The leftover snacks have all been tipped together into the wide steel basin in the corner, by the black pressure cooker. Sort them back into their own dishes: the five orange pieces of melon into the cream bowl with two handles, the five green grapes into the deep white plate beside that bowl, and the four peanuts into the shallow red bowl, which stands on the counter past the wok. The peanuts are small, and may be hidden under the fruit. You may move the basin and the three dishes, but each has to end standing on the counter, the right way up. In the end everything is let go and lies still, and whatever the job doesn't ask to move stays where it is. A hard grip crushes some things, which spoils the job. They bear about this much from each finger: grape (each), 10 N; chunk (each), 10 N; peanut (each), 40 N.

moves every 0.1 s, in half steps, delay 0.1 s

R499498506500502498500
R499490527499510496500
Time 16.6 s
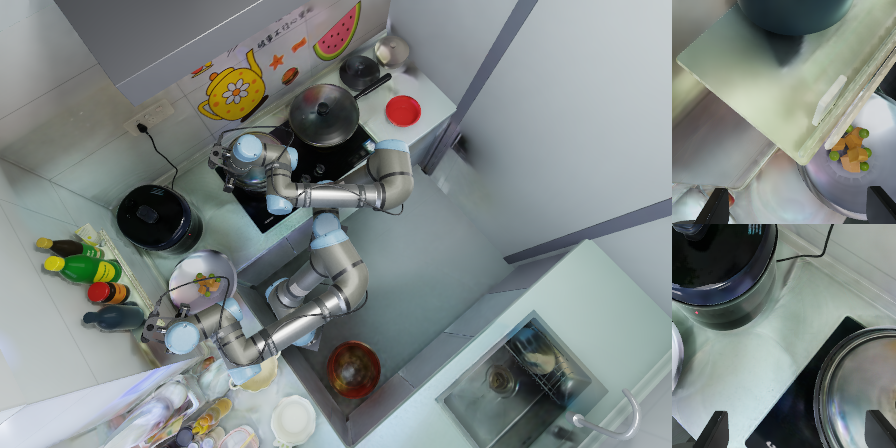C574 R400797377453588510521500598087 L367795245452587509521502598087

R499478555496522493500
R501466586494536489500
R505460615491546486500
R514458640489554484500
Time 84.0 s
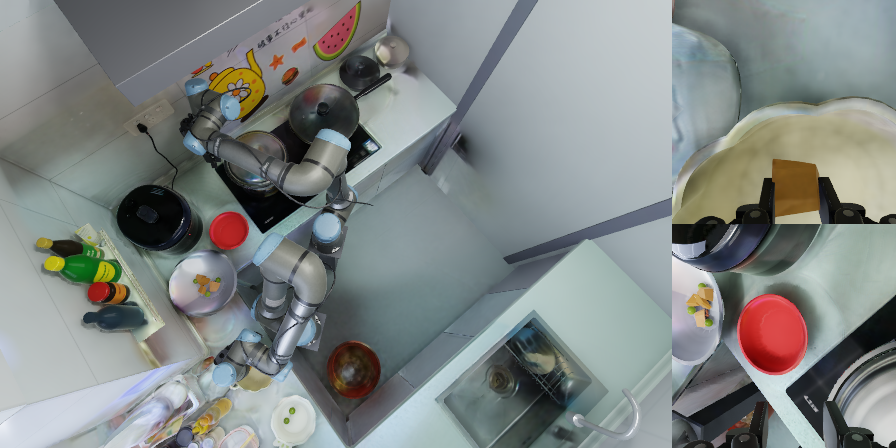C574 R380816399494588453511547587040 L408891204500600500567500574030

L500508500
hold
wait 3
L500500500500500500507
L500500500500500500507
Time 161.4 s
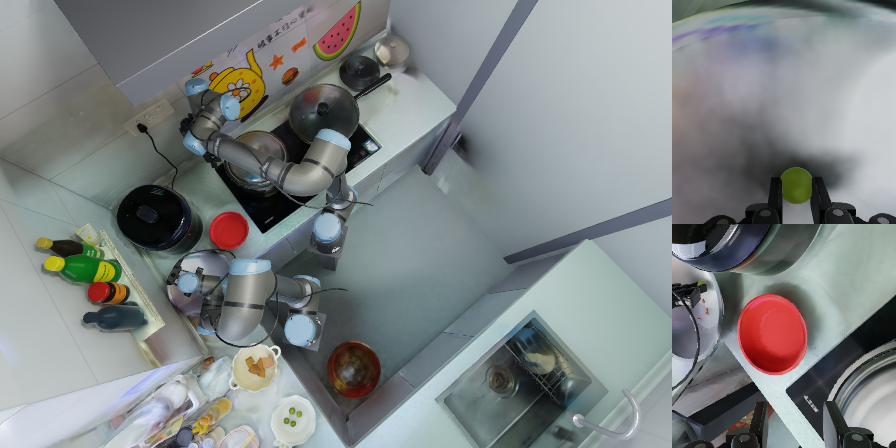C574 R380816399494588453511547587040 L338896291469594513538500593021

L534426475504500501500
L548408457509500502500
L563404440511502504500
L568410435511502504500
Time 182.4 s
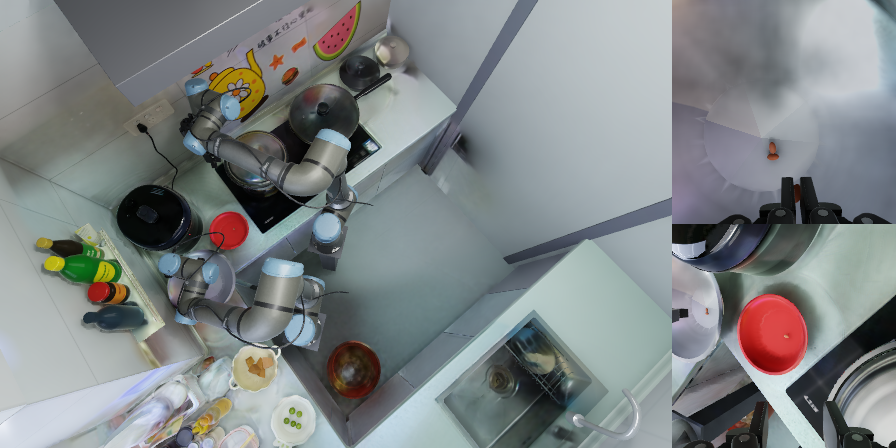C574 R380816399494588453511547587040 L358873298500600500524500597007

L560440555500544500500
L538464535498528500500
L515484515498512500500
hold
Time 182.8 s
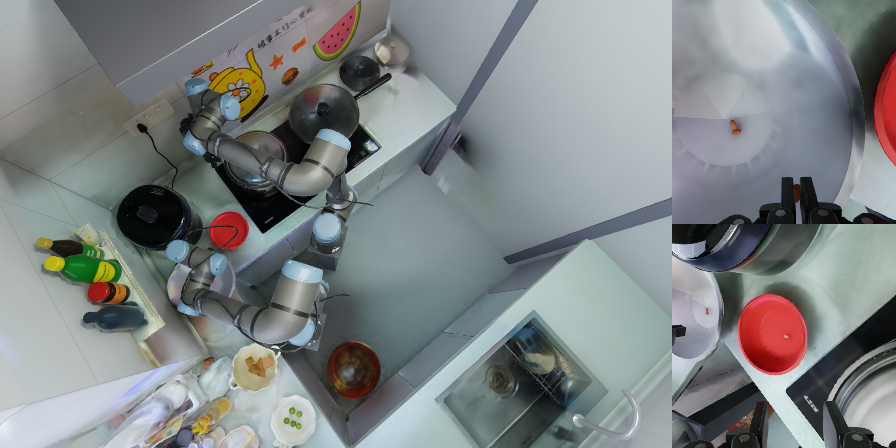C574 R380816399494588453511547587040 L366866305500600500543500590007

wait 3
L499502504500504500500
L498504513502512500500
L499506525502524500500
L499508537502538500500
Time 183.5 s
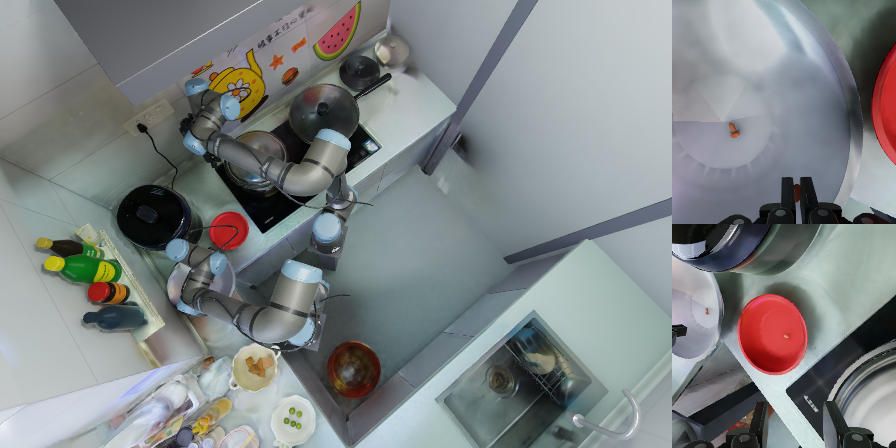C574 R380816399494588453511547587040 L366867307500600500549500587007

L499512547500550500500
L501514557500560502500
L505516564500566502500
L508518570500572500500
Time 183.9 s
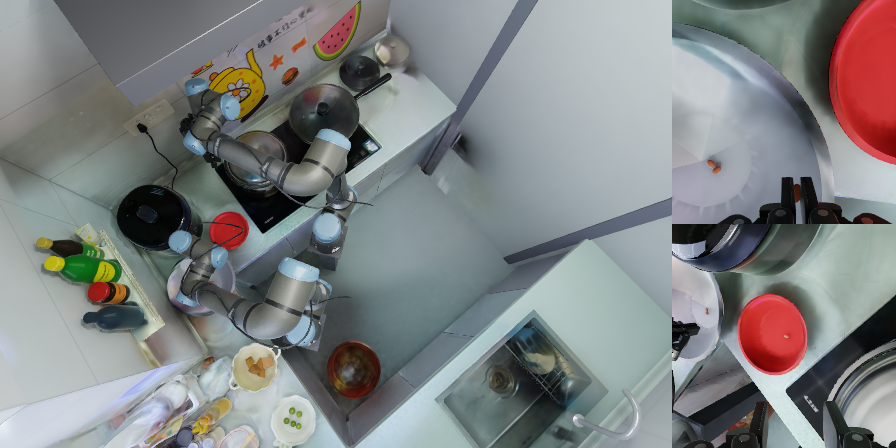C574 R380816399494588453511547587040 L366869316500600501577500564007

L509522574500574500500
L512524577500576500500
L516524578500576500500
L520522576500576500500
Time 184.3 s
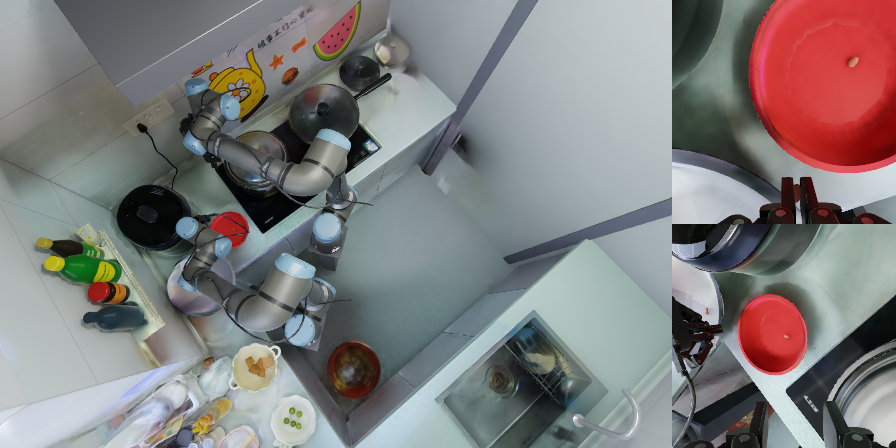C574 R380816399494588453511547587040 L369873330501600500598499521007

L520522569500572500500
L519522563500564502500
L518520558500556502500
L518516547500546500500
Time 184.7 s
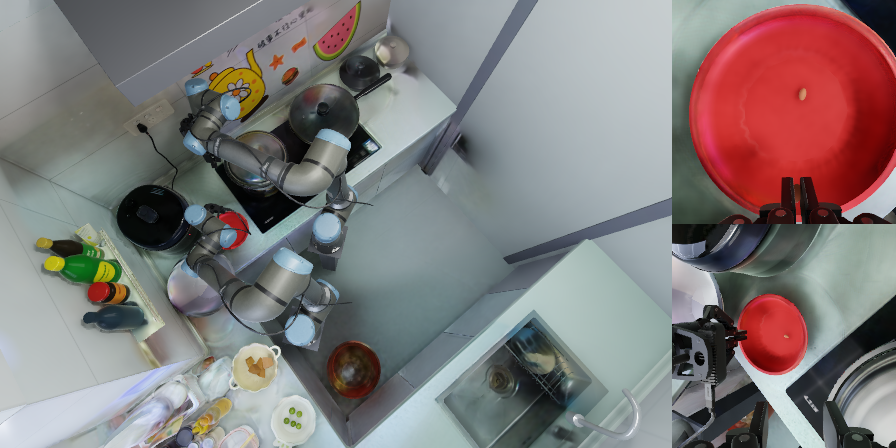C574 R380816399494588453511547587040 L373877343500600500598500479007

L514512536500536500500
L509508523500522500500
L504504509500510500500
hold
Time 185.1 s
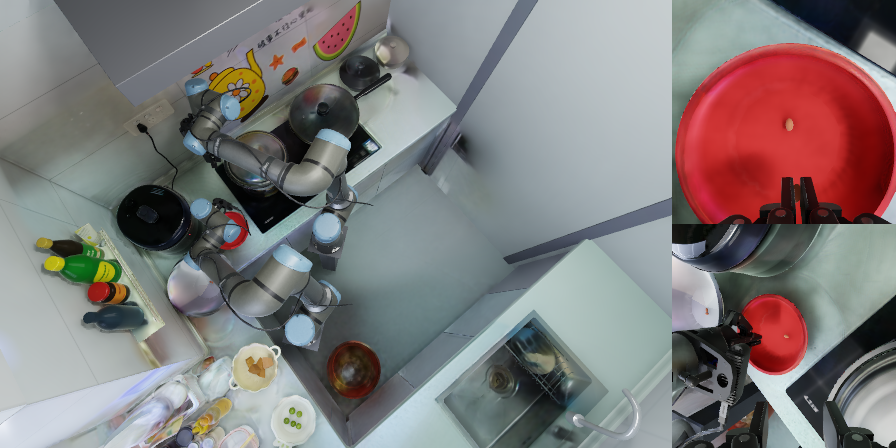C574 R380816399494588453511547587040 L375879347500600500593500462007

hold
hold
hold
L496540501
L494614501
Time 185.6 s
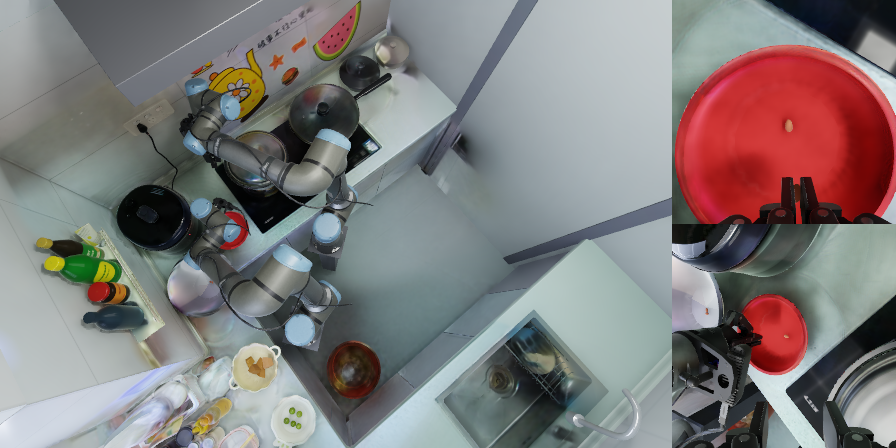C574 R380816399494588453511547587040 L374880348500600500593500462007

L498642498
L502592498
L502526498
hold
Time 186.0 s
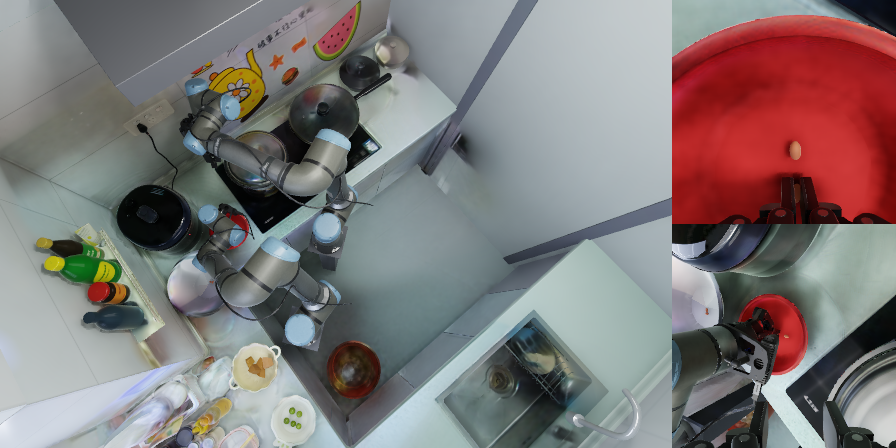C574 R380816399494588453511547587040 L374898348500600500593500462007

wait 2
L500498500500500500507
L500498500500500500507
L500498500500500500507
hold
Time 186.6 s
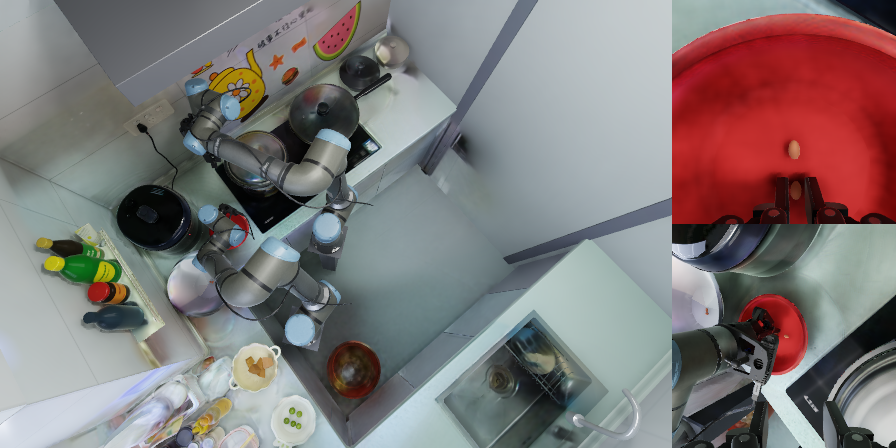C574 R380816399494588453511547587040 L374898347501600500593499462014

L502478500
L502456498
L508424488500482502500
L512408481500466502500
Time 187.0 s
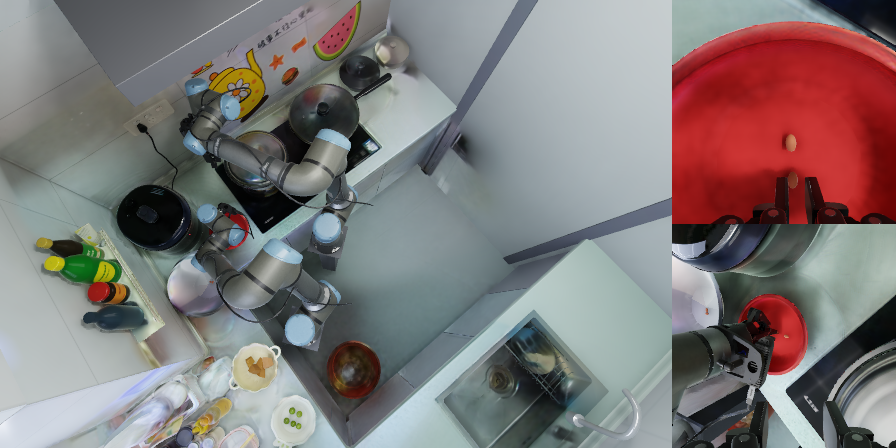C574 R380816399494588453511547587040 L375891347501600500593499464014

L523404465500454500500
L532410455500456500500
L541422441500456500500
L546430435500456500500
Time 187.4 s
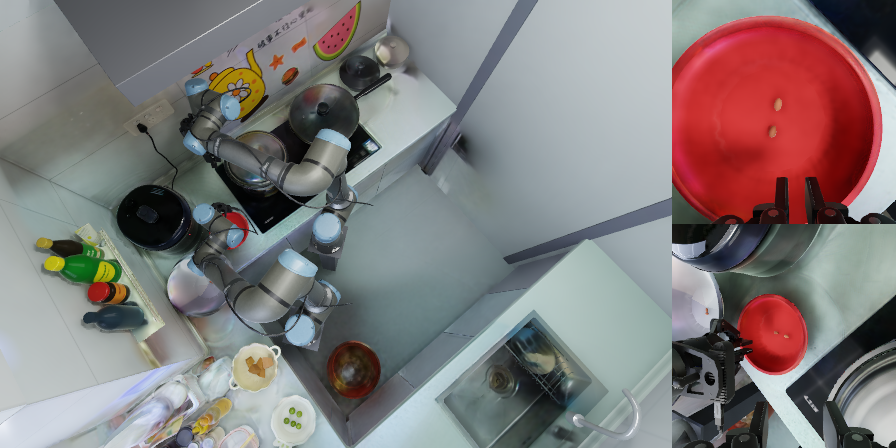C574 R380816399494588453511547587040 L380874339500600500600500492014

L530460455500470500500
L513484483500488500500
hold
hold
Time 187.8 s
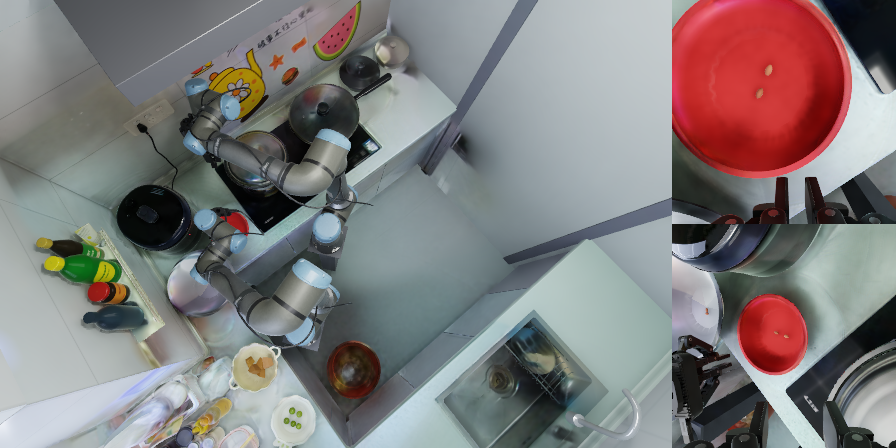C574 R380816399494588453511547587040 L384869333500600500600500505014

hold
L495502497500496500500
L485504487500484500500
L469506470500466500500
L456510454500450500500
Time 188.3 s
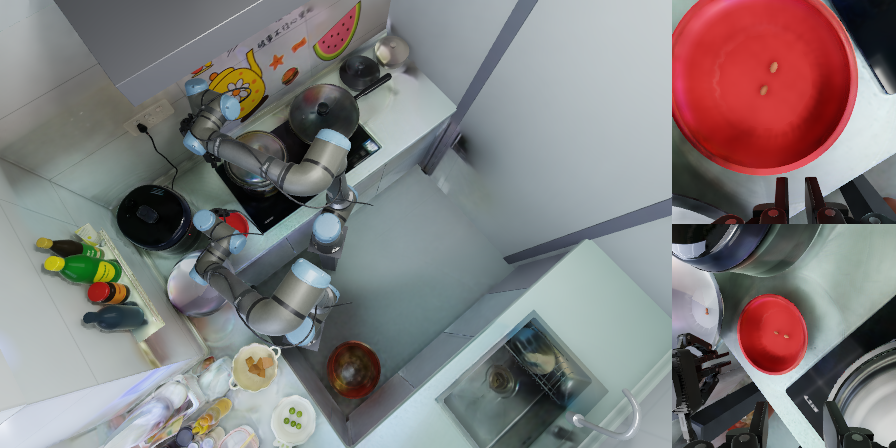C574 R380816399494588453511547587040 L381869331500600500599500514014

L445512440500438500500
L438514427500428500500
L434516418500420500500
L435516411500416500500
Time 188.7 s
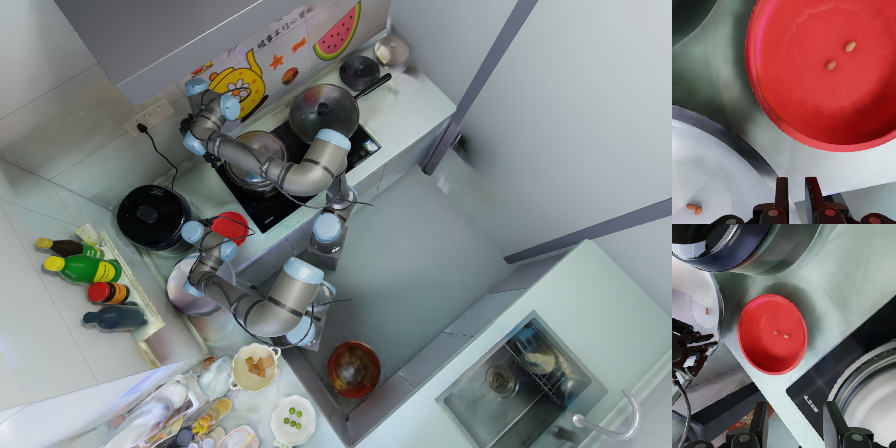C574 R380816399494588453511547587040 L370871319500600500583500555014

L438516409500414500500
L444516407500416500500
L453516410500422500500
L461514418500430498500
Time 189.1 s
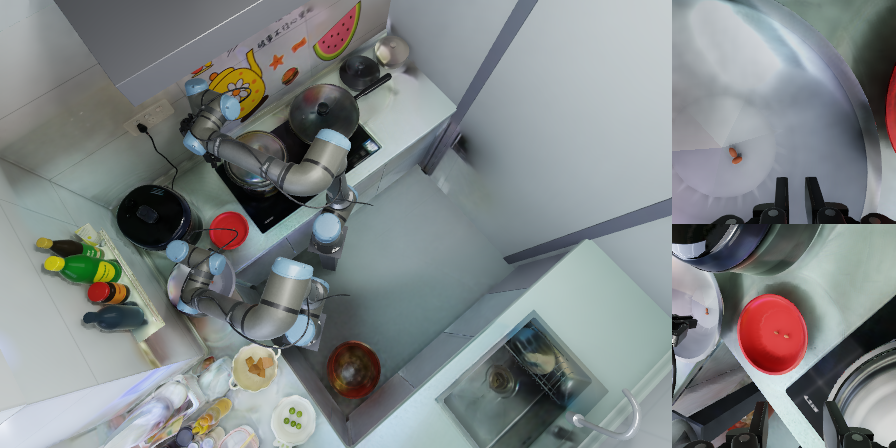C574 R380816399494588453511547587040 L360874302500600500543500590014

L469512431502442498500
L477508448500454500500
L487506466500472500500
L495502485500488500500
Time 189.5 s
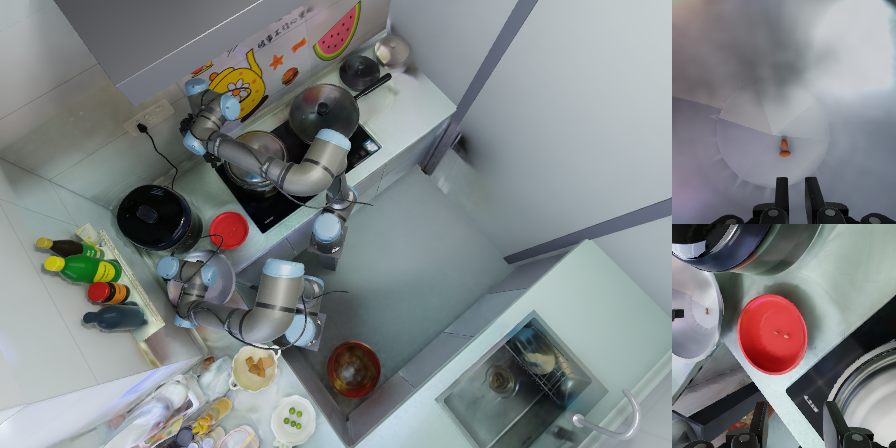C574 R380816399494588453511547587040 L355875291500600500513500599014

L499502496
hold
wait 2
L496530501
L486594503
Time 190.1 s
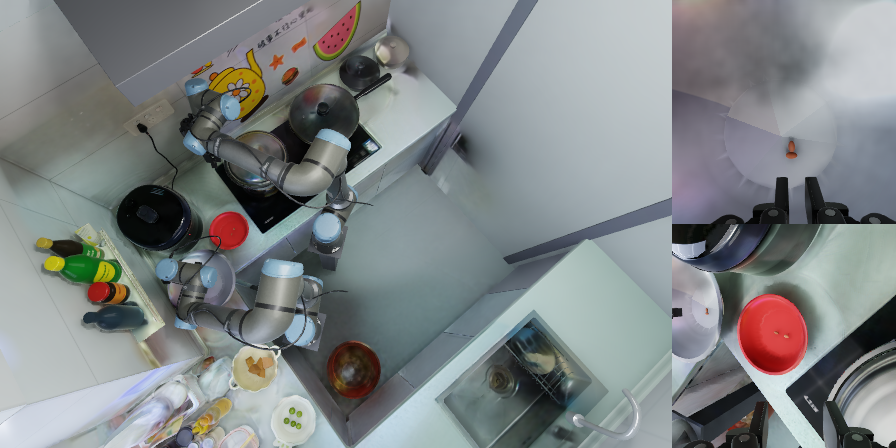C574 R380816399494588453511547587040 L355876291500600500512500599014

L486650503
L494638501
L502572500
L500518500
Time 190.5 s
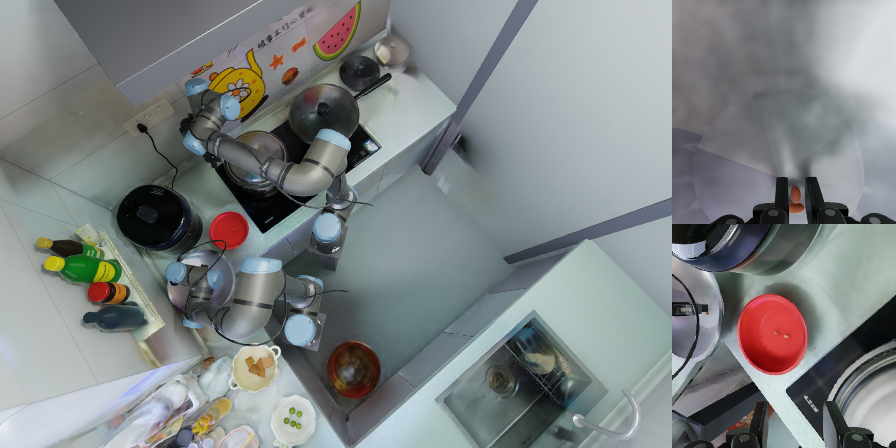C574 R380816399494588453511547587040 L353899291500600500512500599014

hold
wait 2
L500500500500500500492
L500500500500500500492
L500500500500500500492
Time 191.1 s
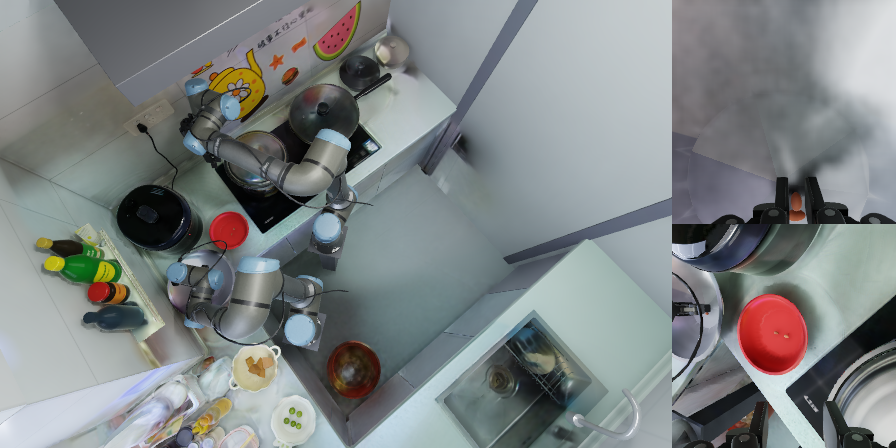C574 R380816399494588453511547587040 L353899291500600500512500599007

hold
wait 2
L502478502
L503456504
L515420515500516500500
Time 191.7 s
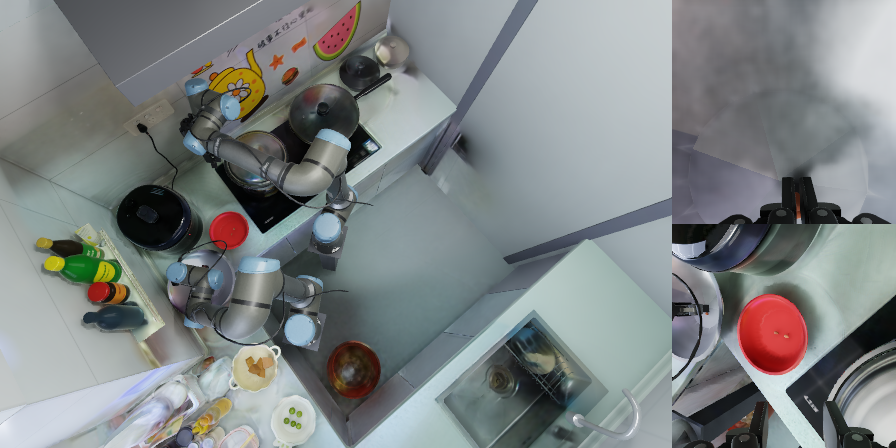C574 R380816399494588453511547587040 L353895291501600500512500599006

L526404525500532500500
L543398542500546502500
L549408549500546502500
L561420559500546502500
